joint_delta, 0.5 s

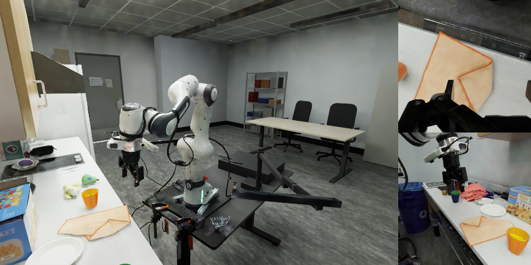R joints -1 -19 8 -136 -10 115 8, 436 12 203, -1 -20 -98, -4 98 -20, 87. Camera 856 776 622, -74 -64 -23, -65 76 0

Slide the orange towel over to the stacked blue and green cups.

R453786403589596716340500
